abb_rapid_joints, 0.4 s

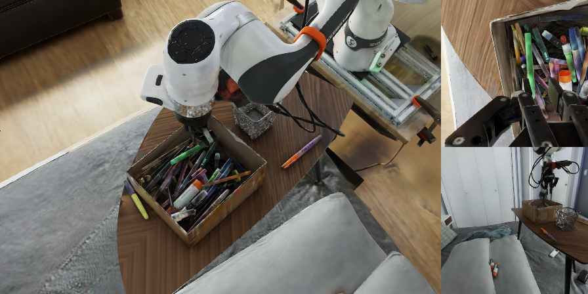R joints 26 25 -28 -74 5 95 8, 668 30 179, -5 -11 -99, 13 98 -12, 26. Camera 961 436 1075, -31 -34 -89, -75 66 1
MoveAbsJ [25.9,24.8,-28.3,-74.2,5.3,95.0,7.7], vmax, fine, tool0;
g_MoveTo 26.2;

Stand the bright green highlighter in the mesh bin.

MoveAbsJ [22.1,32.7,-27.6,-64.1,7.6,91.9,5.0], vmax, fine, tool0;
g_MoveTo 26.3;
